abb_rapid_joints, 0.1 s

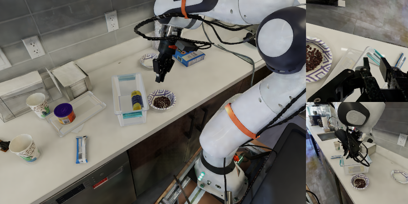R joints 0 -25 -24 -140 14 101 -28, 344 -67 253, -11 47 -88, 0 88 47, 24. Camera -82 464 854, 44 -51 -74, -76 -65 -1
MoveAbsJ [0.1,-24.7,-24.4,-140.4,13.9,101.2,-28.1], vmax, fine, tool0;
g_MoveTo 23.9;

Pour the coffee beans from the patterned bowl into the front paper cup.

MoveAbsJ [0.3,-7.6,-34.5,-130.4,20.4,98.8,-45.5], vmax, fine, tool0;
g_MoveTo 23.8;
